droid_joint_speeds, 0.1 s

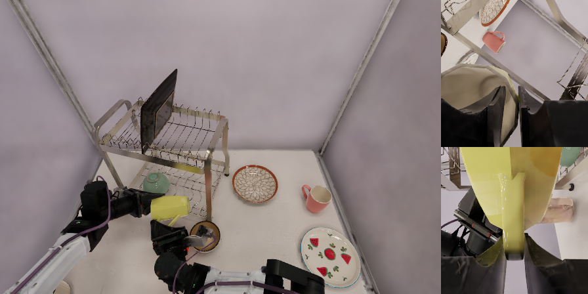R joints 74 106 59 37 54 96, 248 149 210, 94 34 -9, -8 -6 -99, 15. L joints -4 72 44 1 41 -102, 338 155 223, 62 -65 -43, 61 6 79, 13. Camera -51 -56 877, 69 1 -72, 1 -100 0

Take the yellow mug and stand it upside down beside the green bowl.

[0.00, 0.00, 0.00, 0.01, 0.02, 0.00, 1.00, 0.00, 0.00, 0.00, 0.00, 0.00, 0.00, 0.68]
